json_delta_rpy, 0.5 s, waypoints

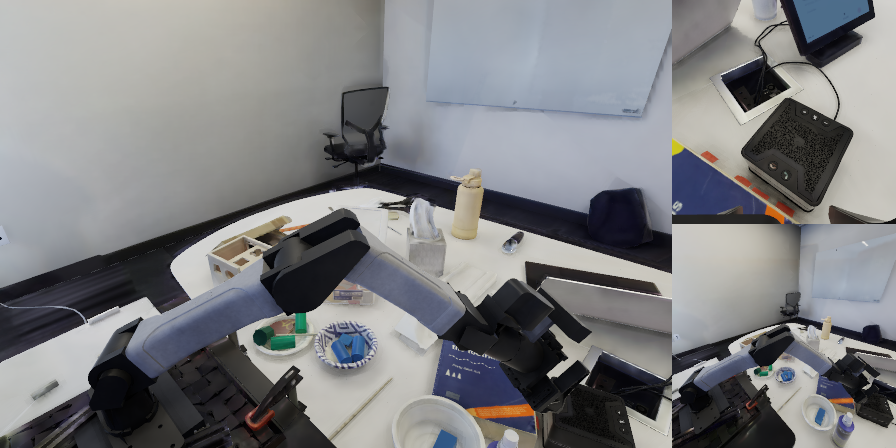R 513 -408 122, 63 -50 -59, -62 -78 -1, 74. Camera -32 -460 661, 64 63 -44, 69 -72 -3

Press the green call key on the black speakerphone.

{"arm": {"position": {"x": -5.5, "y": 5.1, "z": 44.6}, "rotation": {"roll": -2.0, "pitch": -2.2, "yaw": 0.0}}}
